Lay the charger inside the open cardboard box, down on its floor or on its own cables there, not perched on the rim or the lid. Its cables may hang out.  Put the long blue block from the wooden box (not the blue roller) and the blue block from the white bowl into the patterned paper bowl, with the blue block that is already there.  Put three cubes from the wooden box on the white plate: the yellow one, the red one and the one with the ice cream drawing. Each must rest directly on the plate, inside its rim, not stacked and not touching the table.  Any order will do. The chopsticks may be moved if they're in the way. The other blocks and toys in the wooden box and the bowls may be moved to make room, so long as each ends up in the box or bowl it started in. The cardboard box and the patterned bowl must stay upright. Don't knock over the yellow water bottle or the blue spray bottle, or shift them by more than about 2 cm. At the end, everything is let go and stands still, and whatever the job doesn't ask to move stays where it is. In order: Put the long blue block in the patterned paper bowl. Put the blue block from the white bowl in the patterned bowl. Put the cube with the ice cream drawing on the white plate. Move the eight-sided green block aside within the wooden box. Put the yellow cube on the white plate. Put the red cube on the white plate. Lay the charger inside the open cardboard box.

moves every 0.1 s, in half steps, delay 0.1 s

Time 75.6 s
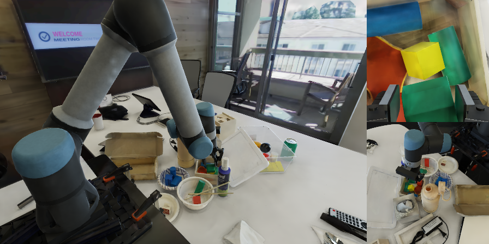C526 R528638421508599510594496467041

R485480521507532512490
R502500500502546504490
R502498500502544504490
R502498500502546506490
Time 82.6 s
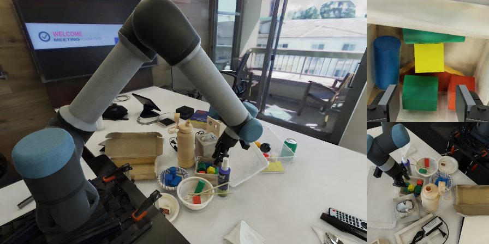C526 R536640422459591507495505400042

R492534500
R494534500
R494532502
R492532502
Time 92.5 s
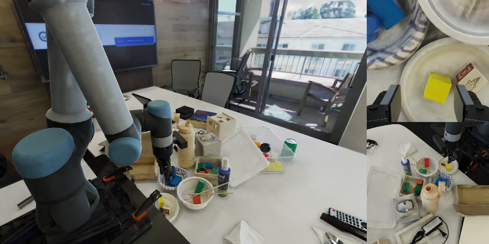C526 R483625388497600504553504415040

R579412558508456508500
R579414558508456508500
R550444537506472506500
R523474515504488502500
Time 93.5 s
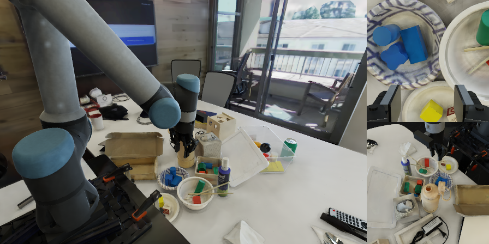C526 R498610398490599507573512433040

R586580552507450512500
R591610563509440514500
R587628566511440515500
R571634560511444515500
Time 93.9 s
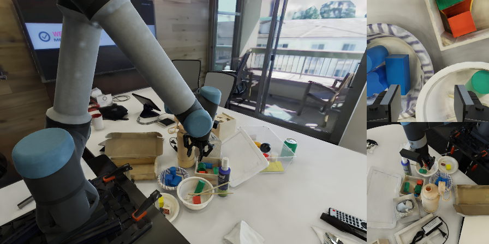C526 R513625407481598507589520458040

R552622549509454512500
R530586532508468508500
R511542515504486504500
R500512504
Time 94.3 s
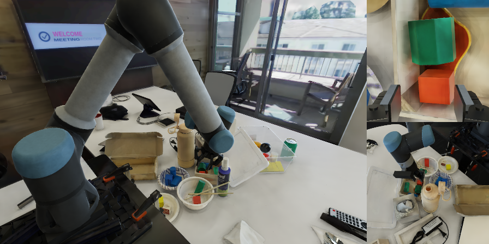C526 R522645415472596507595528485040

hold
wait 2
R502508502508500498500
R504514504516500495500
R502512504514500497500
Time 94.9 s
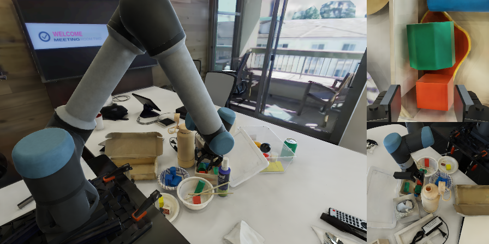C526 R522646416473596511595528486040

R500510502
R498512498
R500516498
R500510498
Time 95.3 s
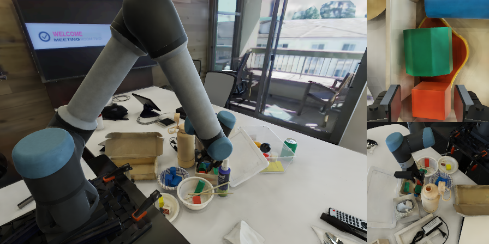C526 R522648416474596514595528486040

R500508498
R500506498
R500508498
R500508498
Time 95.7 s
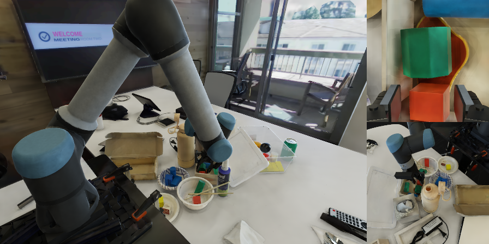C526 R522649416474596514595528486040

R500508498
R500508498
R502508500
R502508500
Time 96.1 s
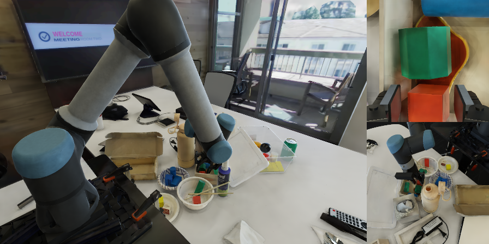C526 R522650416474596514595528486040

R502506498
R500500500
R500500500
hold
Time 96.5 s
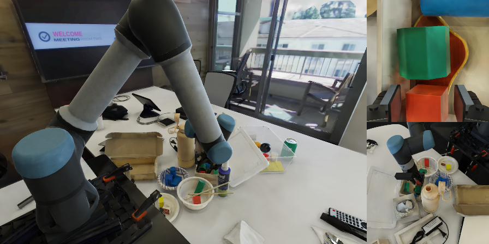C526 R522651416474596514595528486040

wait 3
R502500500
R504500502
R506500502
R502502502
R500504500
R498506500
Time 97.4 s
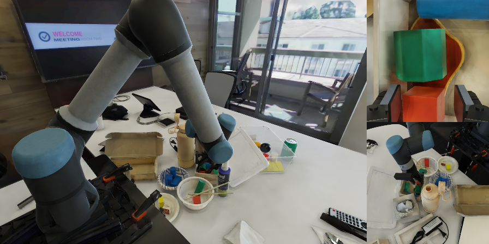C526 R523651417474596514595528486040

R498506500
R498506500
R498504500
R498504500
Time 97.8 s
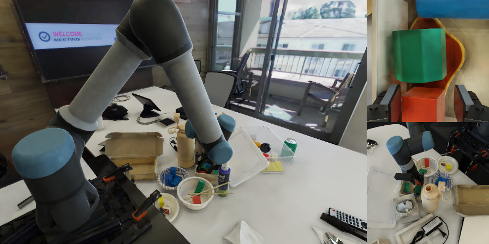C526 R523651417474596514595528486040

R498506502
R496506502
R498506500
R498506500
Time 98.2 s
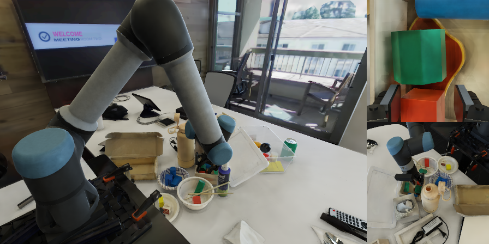C526 R523652417474596514595528486040

R498506500
R498506500
R498506500
R498506500
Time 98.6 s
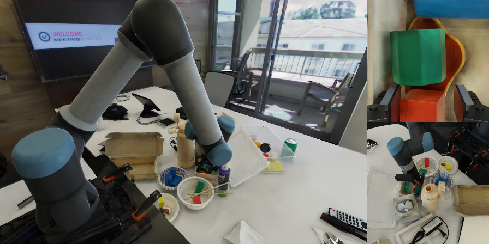C526 R523653417474596514595528486040

hold
hold
hold
hold
R500500500500500500477
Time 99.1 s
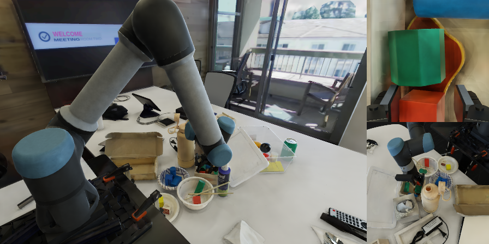C526 R522653417474596514595528486040

R500500500500500500477
R500500500500500500479
R500500500500500500487
R500500500500500500487
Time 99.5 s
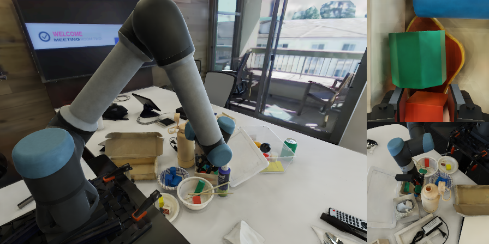C526 R522654417474596514595528486031

R500500500500500500487
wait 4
R500486500
R500472500
R500434500
R500408500
R485382487500484502490
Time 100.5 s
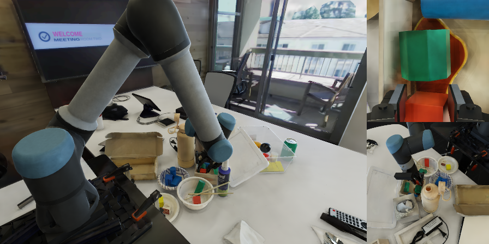C526 R522644417474596513595528486031

R469380474500468504490
R450384459502456504490
R442392451502456504490
R460432466514434499490
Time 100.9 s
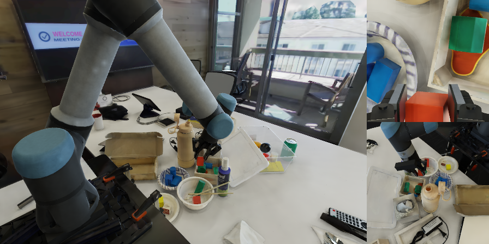C526 R515624411469595507595531508031

R485468483526412495490
R502498498536394494490
R500498498536394494490
R500498498522434495490
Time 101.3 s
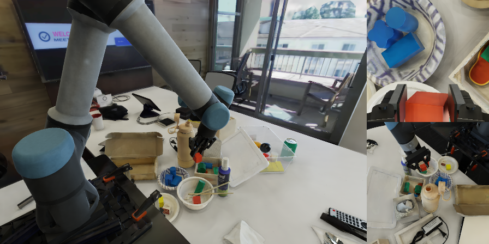C526 R513621409468594506573521565031

R502498498510472497490
hold
hold
hold
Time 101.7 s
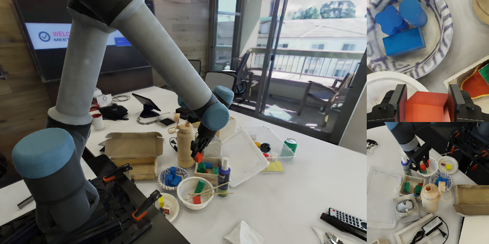C526 R513621409468595506565517574031

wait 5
R492506496498496500490
R473524481496486500490
R446550457492468498490
R417570436488452497490
R394578417484440497490
R379574404482434501490
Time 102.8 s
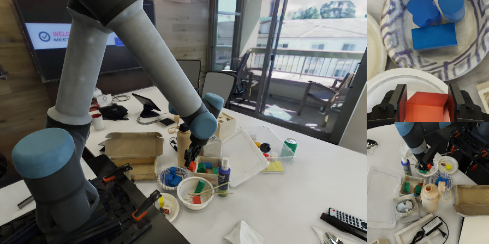C526 R502629400470595495549520585031

R373566396482430503490
R375550394482430507490
R381534398482434507490
R396518411484442509490
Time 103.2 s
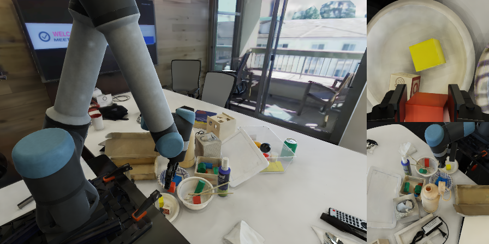C526 R478640379476592469505533594030

R419508430486454507490
R450502455492472508490
R477500479496488504490
R494502496
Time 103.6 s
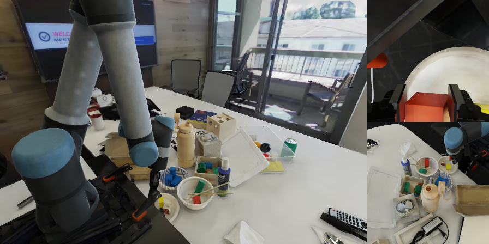C526 R467641370480589459484538591030

hold
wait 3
R500512502
R498524504502502500490
R498532504
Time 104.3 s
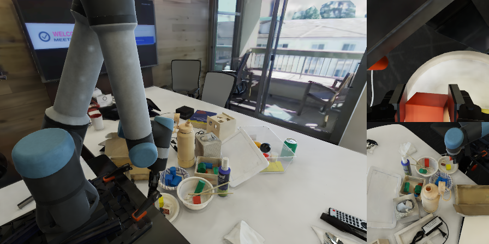C526 R466643370480589459483538591030

R498534504
R498524502502502500490
R500524502
R500526502
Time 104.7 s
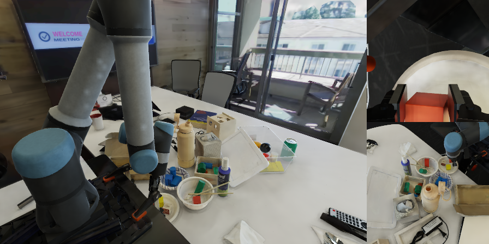C526 R466647370479590460485537592030

R500534500
R500528500
R500520500
R500514500
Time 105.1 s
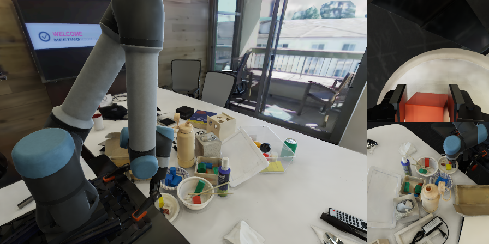C526 R466653370479590461485537592030

R500508500
R502504500
R502500502500500500514
R502500502500500500513
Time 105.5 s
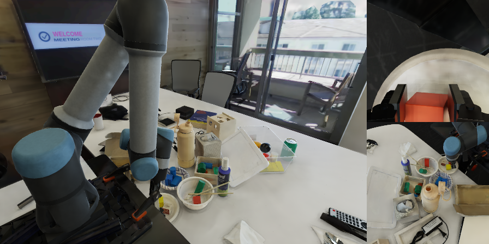C526 R466654370479590461485537592030

R500500500500500500513
hold
hold
hold
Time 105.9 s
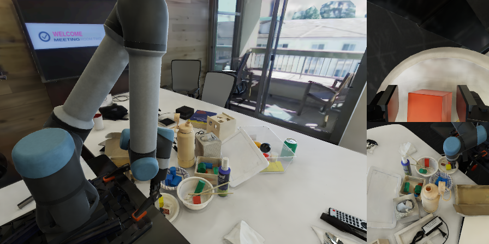C526 R466654371479590461485537592044

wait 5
R502488504
R504474506
R506454508
R506446508
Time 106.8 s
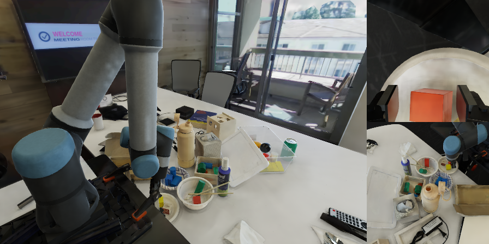C526 R466650371479589461485537592044

R511422527502494506519
R516402545505490514519
R525392565507486518517
R526396571507484518500
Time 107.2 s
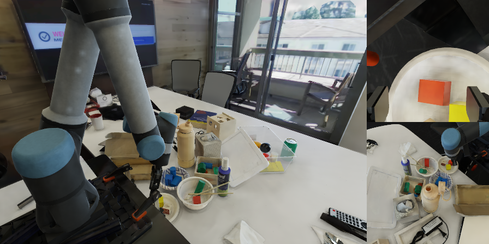C526 R469634377474589462478533592062

R530402578507484518500
R530404582507484520500
R532408584509486520500
R532408586507484518500
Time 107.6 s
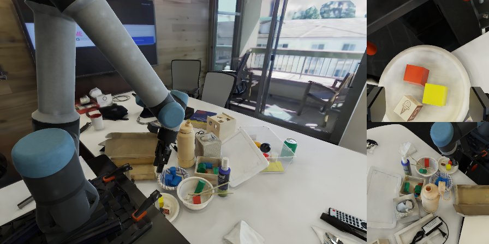C526 R474617392466586462465526590062

R532410586509484518500
R532410588507484518500
R532414590509484518500
R531414592507484518500
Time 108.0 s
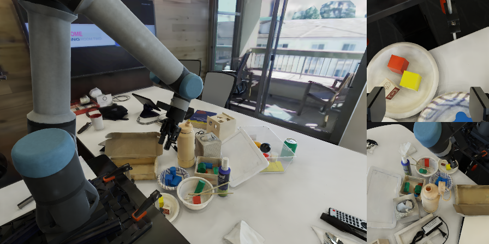C526 R479603405461584463456518588062

R531418592507484518500
R531418592507484520500
R533420592507484520500
R533420594507486520500
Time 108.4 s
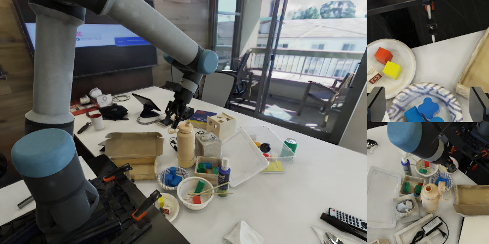C526 R486586423453580462444507583062

R533422594507486518500
R533422594507484518500
R533424594507484520500
R533424596507484520500
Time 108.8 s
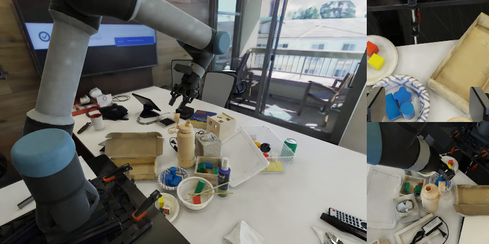C526 R492571440448576461437496577062

R519454563505490514500
R507482528502496504500
hold
hold
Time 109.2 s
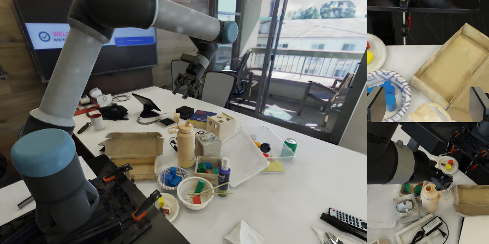C526 R494566447445573460434491575062

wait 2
R505510510
R520546535
R539598568
R551652597
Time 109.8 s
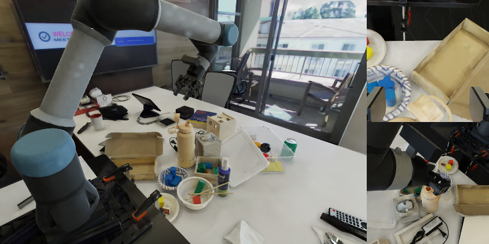C526 R497573453445573460434491575062

R553694611
R544722612
R531730604
R516716587
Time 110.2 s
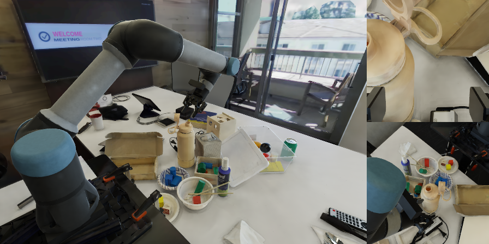C526 R506610472445574460434491575062

R503680564
R498618538
R497556516
R500516504
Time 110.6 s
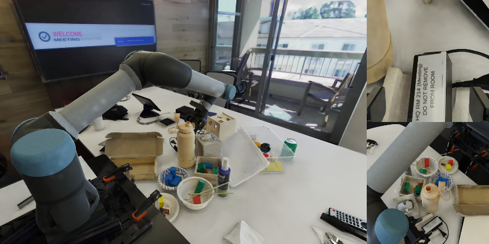C526 R506633480445573460434491575062

hold
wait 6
R502508502502498502500
R502516504504498502500
R504522506506498504500
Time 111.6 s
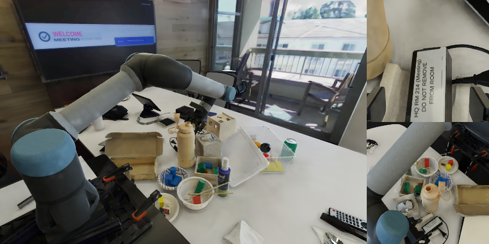C526 R506636481445573460434490574062

R504522504506500504500
R506522504506498504500
R506520502
R508522502504498502500
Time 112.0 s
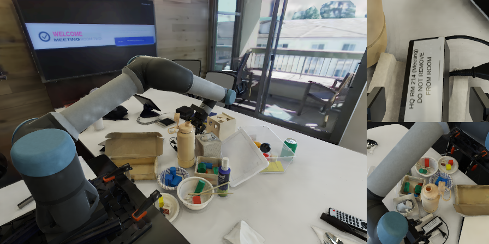C526 R507639482444573462433487573062

R506518502
R506518502506500504500
R506518502506500504500
R508522502506498504500
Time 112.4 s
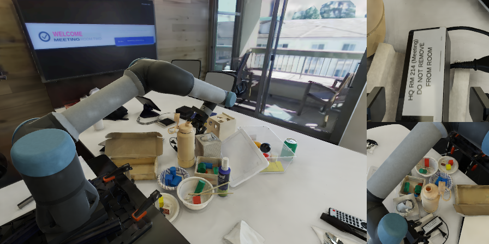C526 R507642483443573464433484573062

R508524502
R508522502504498502500
R506520502506500504500
R506518502506500504500
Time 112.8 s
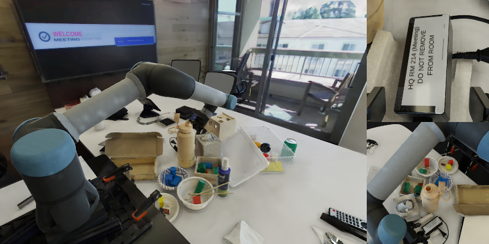C526 R508647484442573465433480571062

R506518502
R506512500
R502510496
R498508494
